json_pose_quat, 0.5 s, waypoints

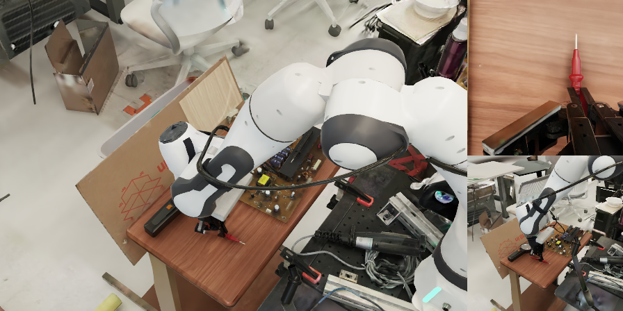R 480 223 22, -31 -10 -95, -27 96 -1, 9. Camera -7 684 1165, 43 -45 -78, -72 -70 0
{"arm": {"position": [0.480, 0.223, 0.022], "rotation": [0.161, 0.132, -0.978, 0.027], "gripper": 0.009}}

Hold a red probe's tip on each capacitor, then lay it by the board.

{"arm": {"position": [0.480, 0.225, 0.019], "rotation": [0.163, 0.119, -0.979, 0.019], "gripper": 0.000}}
